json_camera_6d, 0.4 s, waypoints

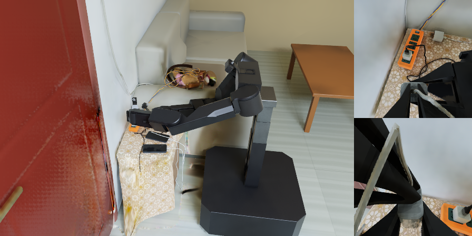R -244 24 1916, -93 35 10, -13 -56 82, 27. L -248 -5 1891, -9 10 99, 99 -6 10, 9. Camera 1239, 0 -83 -56
{"right": {"position": [-0.244, 0.024, 1.916], "rotation": [-0.342, -0.748, -0.569, -0.128, -0.563, 0.817], "gripper": 0.027}, "left": {"position": [-0.248, -0.005, 1.891], "rotation": [-0.073, -0.993, 0.094, 0.993, -0.063, 0.097], "gripper": 0.009}}

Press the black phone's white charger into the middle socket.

{"right": {"position": [-0.244, 0.024, 1.916], "rotation": [-0.342, -0.748, -0.569, -0.128, -0.563, 0.817], "gripper": 0.012}, "left": {"position": [-0.248, -0.005, 1.891], "rotation": [-0.072, -0.993, 0.094, 0.993, -0.063, 0.097], "gripper": 0.022}}
